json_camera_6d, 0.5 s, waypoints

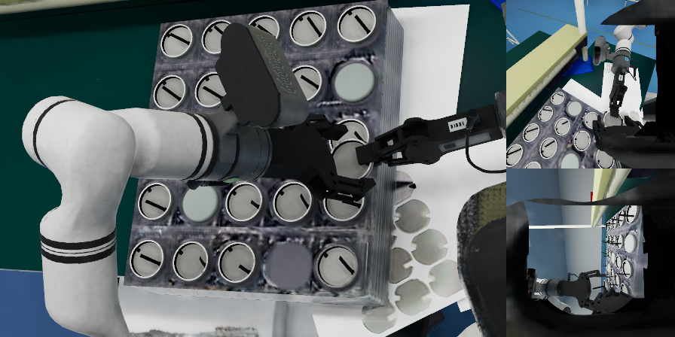R 121 -13 822, -91 25 33, 39 26 88, 9. L 98 -11 819, 72 4 69, 36 83 -43, 61. Camera 902, -40 -28 -87
{"right": {"position": [0.121, -0.013, 0.822], "rotation": [-0.140, -0.933, 0.332, 0.389, 0.256, 0.885], "gripper": 0.009}, "left": {"position": [0.098, -0.011, 0.819], "rotation": [0.584, -0.563, -0.584, 0.365, 0.826, -0.431], "gripper": 0.061}}

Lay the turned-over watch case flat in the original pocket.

{"right": {"position": [0.123, -0.013, 0.824], "rotation": [-0.130, -0.928, 0.349, 0.396, 0.274, 0.876], "gripper": 0.000}, "left": {"position": [0.100, -0.011, 0.819], "rotation": [0.582, -0.558, -0.592, 0.361, 0.829, -0.427], "gripper": 0.062}}
